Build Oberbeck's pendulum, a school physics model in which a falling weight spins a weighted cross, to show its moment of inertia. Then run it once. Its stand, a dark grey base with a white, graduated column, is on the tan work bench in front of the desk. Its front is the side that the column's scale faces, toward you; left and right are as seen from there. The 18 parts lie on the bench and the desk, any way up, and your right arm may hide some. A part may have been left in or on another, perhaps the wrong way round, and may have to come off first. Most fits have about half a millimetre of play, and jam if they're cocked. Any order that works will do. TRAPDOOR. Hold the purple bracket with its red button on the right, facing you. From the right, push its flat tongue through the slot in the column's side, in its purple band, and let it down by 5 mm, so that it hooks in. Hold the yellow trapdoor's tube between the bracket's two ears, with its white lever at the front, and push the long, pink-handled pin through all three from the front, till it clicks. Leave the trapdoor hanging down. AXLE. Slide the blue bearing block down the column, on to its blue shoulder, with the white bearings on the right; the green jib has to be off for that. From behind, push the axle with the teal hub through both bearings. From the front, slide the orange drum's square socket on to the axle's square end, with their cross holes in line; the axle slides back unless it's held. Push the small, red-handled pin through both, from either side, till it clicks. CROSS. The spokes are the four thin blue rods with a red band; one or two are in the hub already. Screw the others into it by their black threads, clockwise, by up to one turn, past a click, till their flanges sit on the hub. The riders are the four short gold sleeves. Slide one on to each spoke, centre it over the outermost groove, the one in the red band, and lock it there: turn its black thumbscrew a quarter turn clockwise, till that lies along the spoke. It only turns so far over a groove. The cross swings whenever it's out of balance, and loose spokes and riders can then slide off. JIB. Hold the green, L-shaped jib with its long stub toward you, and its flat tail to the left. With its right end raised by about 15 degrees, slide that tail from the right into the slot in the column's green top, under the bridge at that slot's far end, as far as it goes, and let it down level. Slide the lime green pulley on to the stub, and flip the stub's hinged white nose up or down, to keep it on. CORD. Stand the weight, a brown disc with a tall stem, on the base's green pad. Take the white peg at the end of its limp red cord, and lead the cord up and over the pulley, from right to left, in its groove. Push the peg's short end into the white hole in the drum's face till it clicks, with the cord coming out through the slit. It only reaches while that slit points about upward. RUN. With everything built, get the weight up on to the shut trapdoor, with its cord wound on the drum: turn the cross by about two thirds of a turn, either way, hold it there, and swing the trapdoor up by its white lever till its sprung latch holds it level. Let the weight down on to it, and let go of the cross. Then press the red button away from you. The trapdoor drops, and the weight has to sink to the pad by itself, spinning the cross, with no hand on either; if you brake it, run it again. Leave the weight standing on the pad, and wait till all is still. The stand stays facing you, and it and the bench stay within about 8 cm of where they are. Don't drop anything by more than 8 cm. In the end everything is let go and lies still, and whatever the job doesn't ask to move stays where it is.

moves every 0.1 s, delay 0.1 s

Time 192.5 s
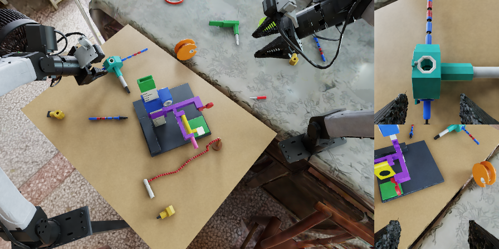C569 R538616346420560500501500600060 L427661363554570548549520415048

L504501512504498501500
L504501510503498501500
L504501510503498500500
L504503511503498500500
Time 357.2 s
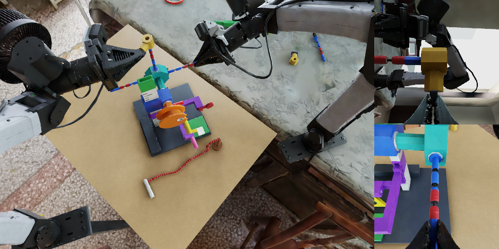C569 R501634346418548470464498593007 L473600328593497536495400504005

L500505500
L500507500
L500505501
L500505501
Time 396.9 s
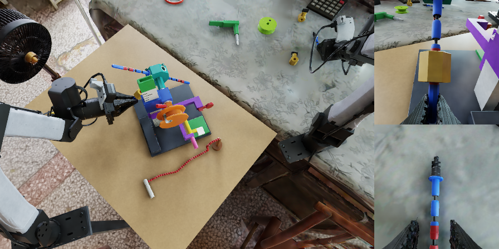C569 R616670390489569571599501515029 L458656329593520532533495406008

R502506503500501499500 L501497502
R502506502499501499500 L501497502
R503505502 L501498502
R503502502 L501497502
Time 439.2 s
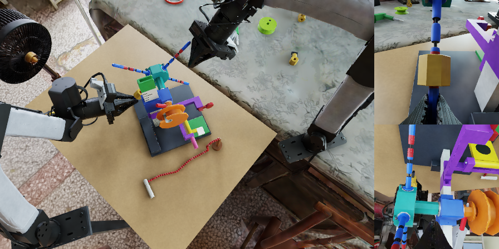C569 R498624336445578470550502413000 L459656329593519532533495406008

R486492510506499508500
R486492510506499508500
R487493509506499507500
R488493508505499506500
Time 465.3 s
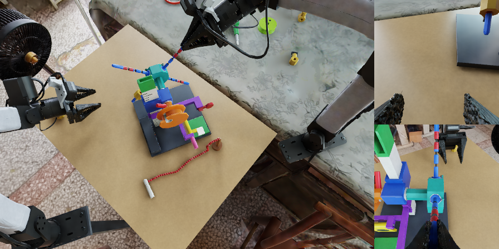C569 R493613343418548467464502593007 L423660333582536544548498412054

L470505492494498506500
L468506490493498506500
L474504490494499504500
L472504488493498505500
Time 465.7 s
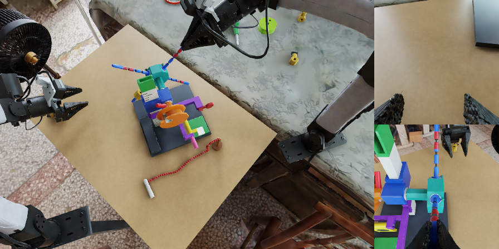C569 R493613343418548467464502593007 L411660336576543549553503415054

L471506484491499505500
L466505483491498505500
L464504482491498505500
L470506476489500504500
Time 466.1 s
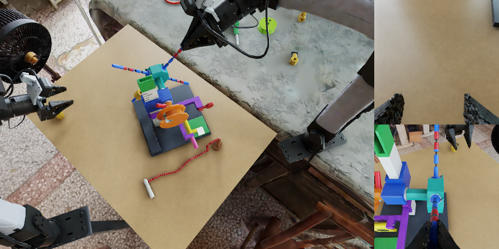C569 R493613343418548467464502593007 L398660335568551552557506418054

L475506474488501503500
L478506471488502502500
L480506468488502501500
R508513503 L481504467488503500500
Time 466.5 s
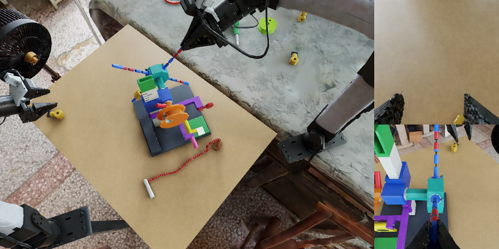C569 R493613343418548467464502593007 L387660332562560550558507419054

R516525506 L482501467488503500500
R517527505 L490500472490503498500
R519535506 L491500469490504498500
R518538505500501498508 L491502467489504498500
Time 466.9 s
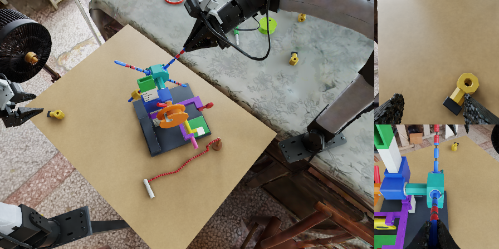C569 R496617344418546466463502593007 L379659327559566547557507418054

R517541504500501497500 L489501467489503498500
R514536503500501496500 L496502472491503496500
R510533501501500497500 L508506479492503494500
R507532501 L516510485493503493500
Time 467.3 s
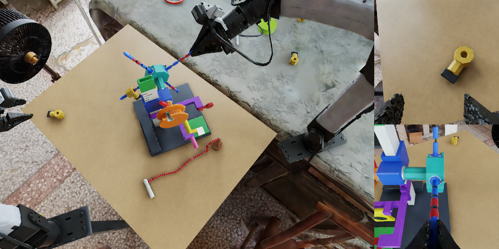C569 R499622345417545467464503593007 L373659323556571544556507418054

R507534500501500497500 L518511489493502493500
R507534500501500496500 L519511489494501493500
R506534500501500496500 L519512490494501493500
R506534499500500496500 L520513491494501492500
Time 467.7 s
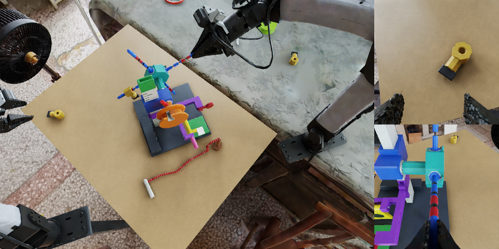C569 R499625346417545467464501593007 L373661322555572542555506417054

R506535499500500495500 L519512492495501492500
R506536498500500495500 L519513492494500492500
R505535498499500495500 L519512491494500492500
R505533498499500494500 L518510490494500492500
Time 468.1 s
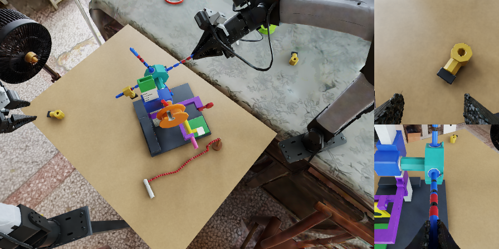C569 R500627346416544468464500593007 L375663323556572542555506416054

R505531498499500494500 L516508489494500492500
R505531498499500494500 L515508489494500492500
R505531498499500494500 L515508488494500492500
R505531498499500494500 L515508488494500492500
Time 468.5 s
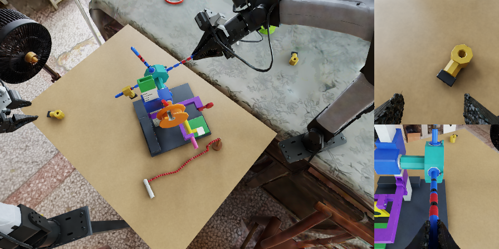C569 R500628346416544468464499593007 L375663323556572541555506416054

R504528498498500494500 L514506490495500493500
R503522499498501494500 L511502493497500494500
R502514499499501496500 L508498496498500495500
R502507499 L506497497499500496500
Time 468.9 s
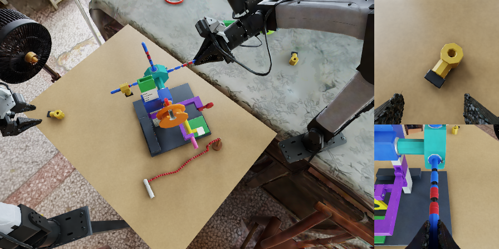C569 R501634346418546467464502593008 L378665321558572539555501416054

R500502500 L505497498499500497500
L503497499
L502498499
hold
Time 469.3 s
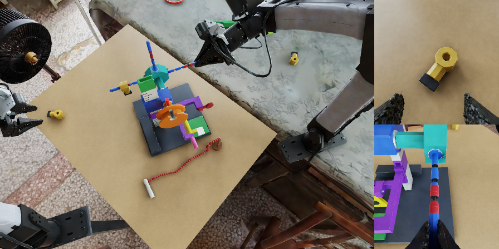C569 R501635346418547468464502593007 L379665320560570538555499416054

hold
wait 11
L503506508502499501500
L507513515504498501500
L511518517503498501500
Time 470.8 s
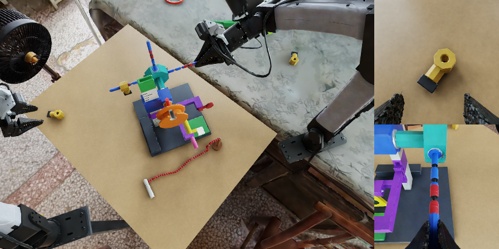C569 R501635346418548468464502593007 L380666320560570538555498416054

L512519517503499501500
L509515516504499501500
L507511513504499502500
L504508505503499501500
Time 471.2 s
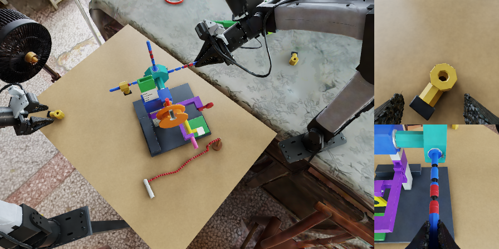C569 R501635346418548468464502593007 L386670323561570538554498416054

L502505498501499500500
L499503494
L496500493
L496500493503500501500
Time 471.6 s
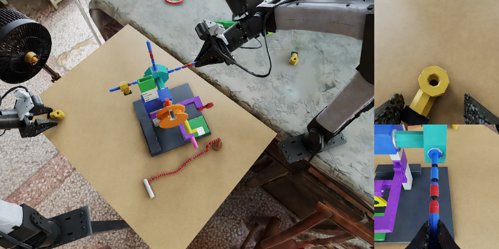C569 R501635346418548468464502593007 L388672321562570536554495416054

L495498493504500502500
L494498494504500502500
L494498493504500502500
L493499498504500503500
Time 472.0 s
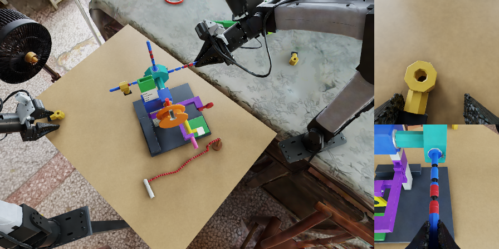C569 R501635346418548468464502593007 L388673319563569536554495416054

L491499502503499503500
L490499505503499503500
L489500508503499503500
L487500510503499503500
L487500511503499503500
L487500510503499503500
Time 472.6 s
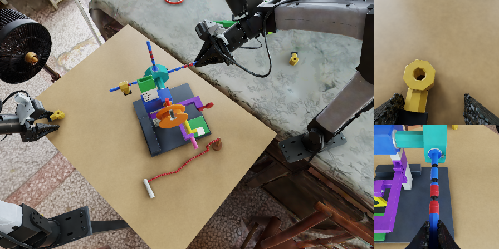C569 R501635346418548468464502593007 L388673319563569536554495416054

L489501508502499503500
L489502507502499503500
L489502506502499503500
L489502507502500503500
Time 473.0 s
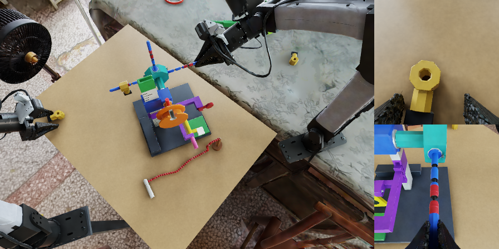C569 R501635346418548468464502593007 L387673320563569537554496416054

L490501506502499503500
L492501504
L496501501
L497501501
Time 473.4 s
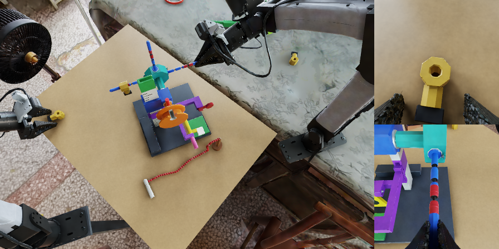C569 R501635346418548468465502593007 L386673321562569538555497416054

L498501501
hold
hold
hold
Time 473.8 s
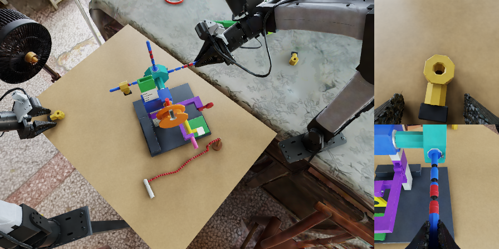C569 R501635346418548468465502593007 L385673321561570538555499416054

hold
hold
L500500498499507499491
L499501496498514499491
L500501496497513499494
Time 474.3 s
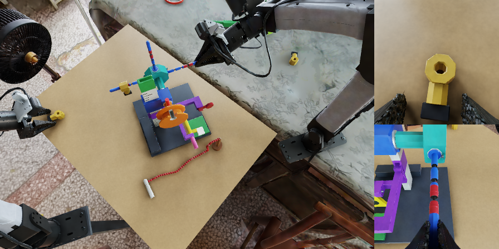C569 R501635346418548468465502593007 L384673323561570537550501414046

L503502491496509498500
L507501487495505497500
L506501489495502497500
L505501491494501496491
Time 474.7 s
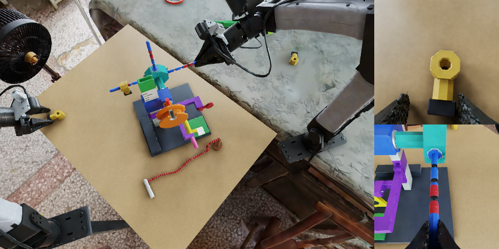C569 R501635346418548468465502593007 L383673322563570533544503410045

L504501493495500497491
L504501494495500497482
L502501496497500498482
L501500498498500499482
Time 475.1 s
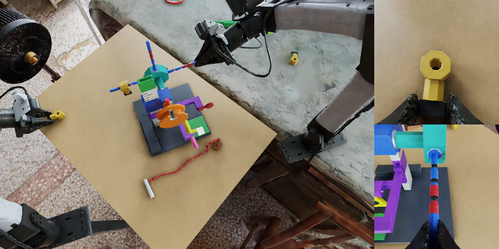C569 R501635346418548468465502593007 L385673320565570530544498410022

L500500499499500499485
L501500499499500499486
L501500500500500499491
L501500500500500500491
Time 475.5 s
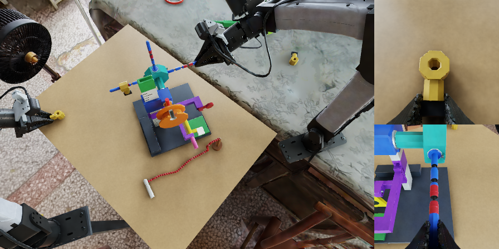C569 R501635346418548468465502593007 L384673320565570529543497410021

L501500500500500500491
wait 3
L501492499
L502483498
L505471497499500499490
L507458497498500499490
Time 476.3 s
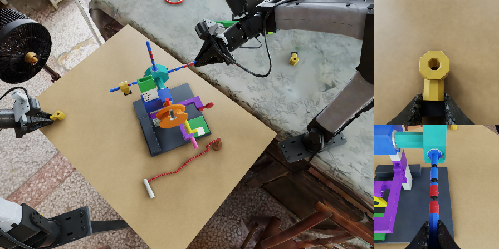C569 R501635346418548468465502593007 L385673319566570528543495410021

L509441507499499502490
L512430515499498505490
L524429525498497507490
L536435529496497508490
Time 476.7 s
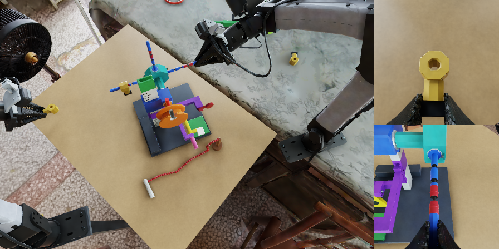C569 R501635346418548468465502593007 L386660322564572526544494410021

L545443528495495508490
L547446527496494508490
L548447526499492508490
L549444527502491507490
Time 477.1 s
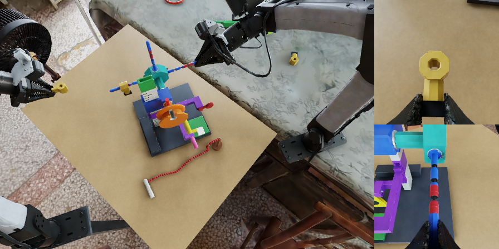C569 R501635346418548468465502593007 L402644333558579521544492410021

L551442525506490506490
L552440525509489504490
L554439520510489502490
L555438518511489501490
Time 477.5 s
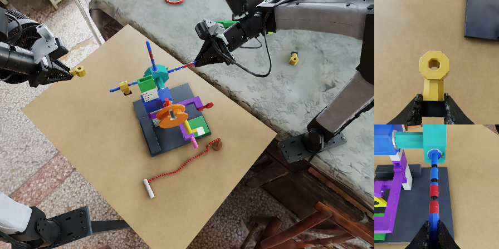C569 R501635346418548468465502593007 L417634338553582522547493412021

L556436514512488499490
L556434510513488497490
L555432505513488495490
L555429502514488493490
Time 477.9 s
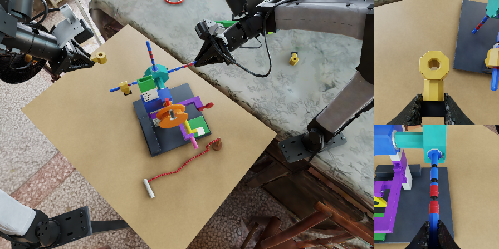C569 R501635346418548468465502593007 L439622340550582527553495415021

L554428497514488491490
L554427493514489489490
L535438497513490490490
L530444496512491490490
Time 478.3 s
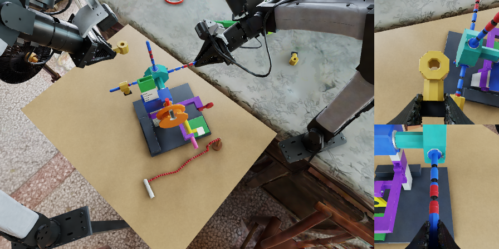C569 R501635346418548468465502593007 L456610337552579532557495418021

L527450495511492491490
L528450494512493491490
L525452495513496491490
L521453497513496491490
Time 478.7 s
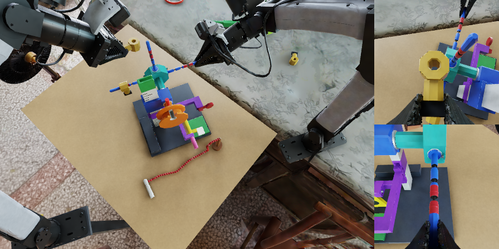C569 R501635346418548468465502593007 L464607333553578533560492421021

L517452499514496491490
L517451500515496491490
L518452498515498491490
L515453500515498490490
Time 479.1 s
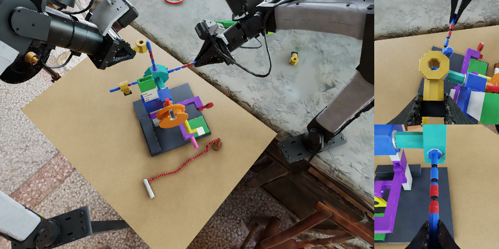C569 R501635346418548468465502593007 L467606332553578533562491422021

L512456502515498490490
L512459502515499491490
L511463503515500491490
L511467504515501492490
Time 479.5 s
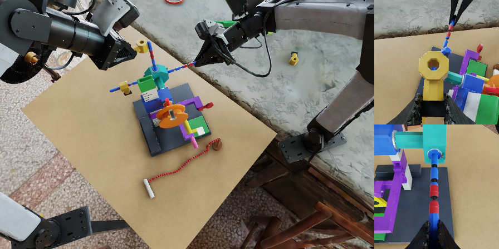C569 R501635346418548468465502593007 L467605331552578535564491423021

L511469504515501492490
L512467506515501492490
L512465507515500491490
L512463507516500491490
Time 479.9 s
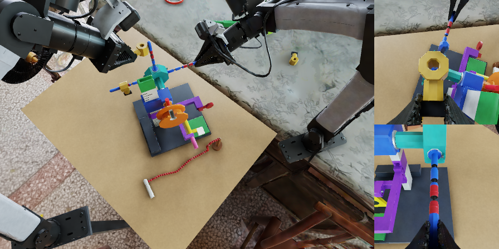C569 R501635346418548468465502593007 L467606330552579534564491423021

L512463507516500491490
L511463507516500491490
L511462507516500491490
L510464508515500492490
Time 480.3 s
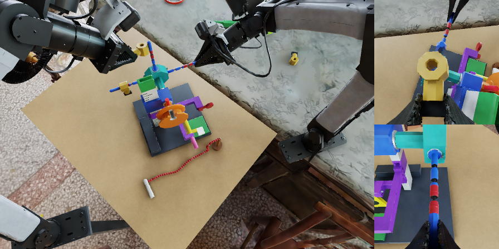C569 R501635346418548468465502593007 L468604330553577536563492423021

L509472511512500493490
L507484513509499495490
L505492513506499497490
L503495511504499498490
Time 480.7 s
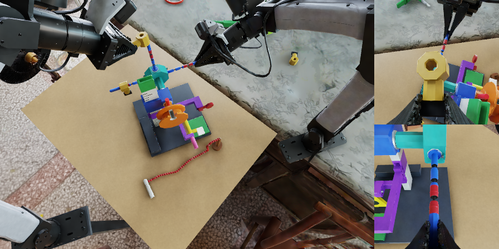C569 R501635346418548468465502593007 L469597331557570542563496422021

L502498507
L501501504
L500502503
L500502502
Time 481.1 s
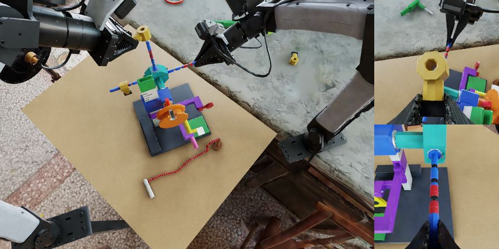C569 R501635346418548468465502593007 L470596332558569544563497422021

L500503502
L500503502
L500503501
L500503501
L500503501
L500503501
L500502501
hold
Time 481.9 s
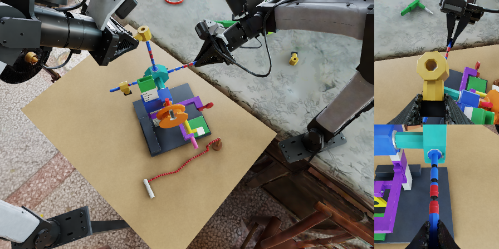C569 R501635346418548468465502593007 L470597332558569544563497422021

hold
L500498499
L500498499
hold
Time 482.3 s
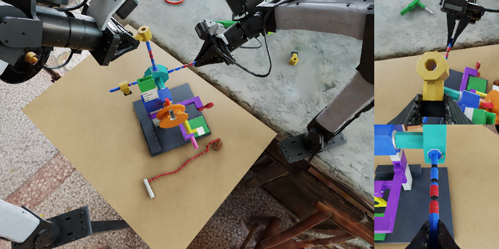C569 R501635346418548468465502593007 L470597333558569544563497422021

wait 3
L499503499
L499506499
L499508499
L499511499499500499490
L499510499
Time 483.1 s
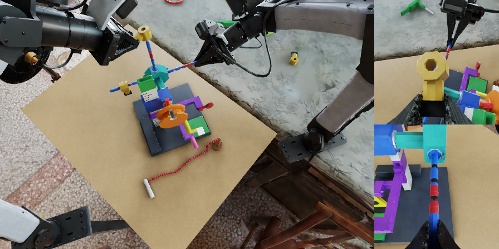C569 R501635346418548468465502593007 L470598332557570543563496422021

L500504499
L500496499502501498490
L500495499503501497490
L500495499503501498490
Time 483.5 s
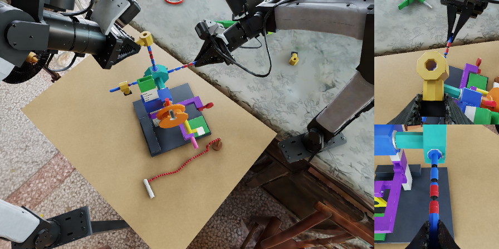C569 R501635346418548468465502593007 L470601332557571542563496422021

L500496499502501498490
L499494498502501498490
L499493498502501498490
L499494497
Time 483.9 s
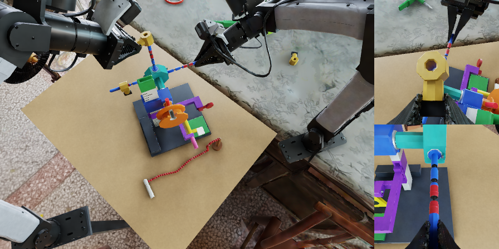C569 R501635346418548468465502593007 L470601333557570543563496422021

L500495498
L500497498
hold
hold
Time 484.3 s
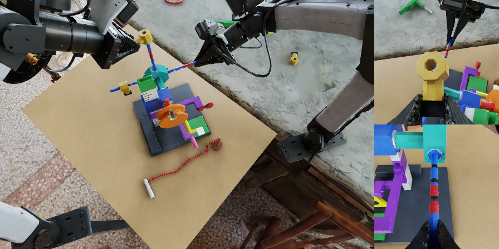C569 R501635346418548468465502593007 L470599332559568543562496422021

hold
L500503500
L499505501
L499506501
L499505502
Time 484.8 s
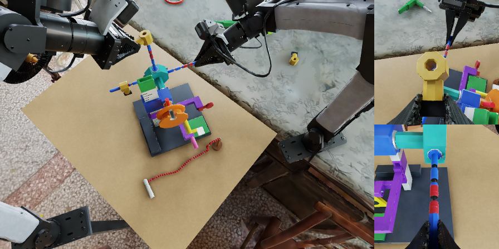C569 R501635346418548468465502593007 L470601332558569543562495422021

L500502501
hold
hold
hold
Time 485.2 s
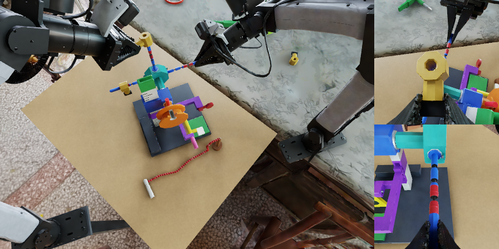C569 R501635346418548468465502593007 L470601333558569543563495422021

hold
hold
hold
hold
hold
